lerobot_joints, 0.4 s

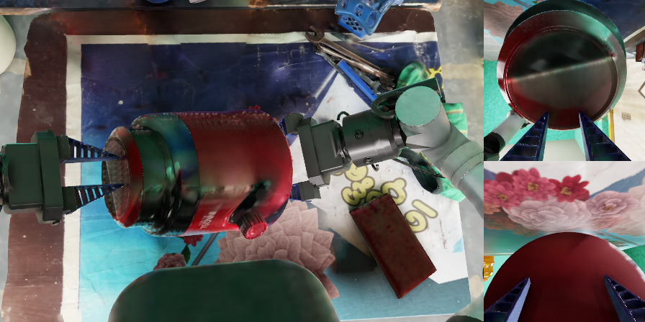R joints -35 -64 47 -81 -134 64 -13, 315 -143 79, -7 81 -58, -100 -8 0, 89. L joints -12 47 8 -121 106 81 -38, 296 97 247, 7 -87 -49, 100 8 0, 39. Camera 148 -13 977, 20 -10 -98, -10 -99 8
{"right_j1.pos": -35.2, "right_j2.pos": -63.5, "right_j3.pos": 47.2, "right_j4.pos": -81.0, "right_j5.pos": -133.9, "right_j6.pos": 63.7, "right_j7.pos": -13.3, "right_grip.pos": 86, "left_j1.pos": -12.4, "left_j2.pos": 46.7, "left_j3.pos": 7.9, "left_j4.pos": -121.0, "left_j5.pos": 106.4, "left_j6.pos": 81.2, "left_j7.pos": -38.0, "left_grip.pos": 38}

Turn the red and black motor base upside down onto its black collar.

{"right_j1.pos": -34.8, "right_j2.pos": -62.0, "right_j3.pos": 46.6, "right_j4.pos": -83.5, "right_j5.pos": -131.2, "right_j6.pos": 61.6, "right_j7.pos": -10.3, "right_grip.pos": 85, "left_j1.pos": -8.7, "left_j2.pos": 44.9, "left_j3.pos": 9.5, "left_j4.pos": -117.1, "left_j5.pos": 108.6, "left_j6.pos": 82.7, "left_j7.pos": -30.4, "left_grip.pos": 38}
